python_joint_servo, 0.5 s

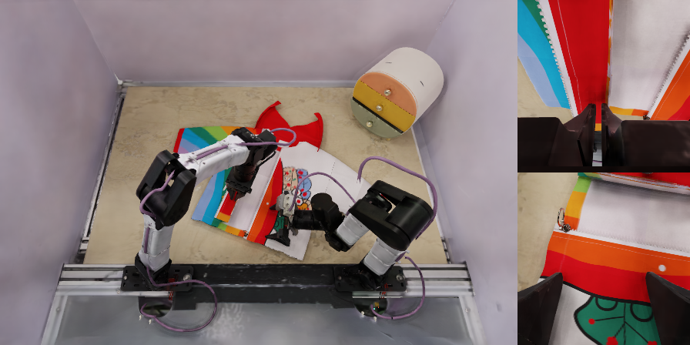R joints 44 98 10 67 -34 -14, 166 -22 37, 16 94 -31, 99 -16 2, 85. L joints -44 115 88 -68 -8 -24, 240 86 69, 2 16 -99, -35 -92 -16, 7. Camera -148 16 971, 46 0 -89, 0 -100 0
right.servo_j([0.769, 1.715, 0.168, 1.178, -0.599, -0.238])
right.gripper.move(0.085)
left.servo_j([-0.775, 2.011, 1.538, -1.186, -0.139, -0.416])
left.gripper.move(0.007)

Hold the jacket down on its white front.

right.servo_j([0.771, 1.716, 0.165, 1.143, -0.581, -0.231])
right.gripper.move(0.086)
left.servo_j([-0.780, 2.010, 1.543, -1.175, -0.178, -0.440])
left.gripper.move(0.000)
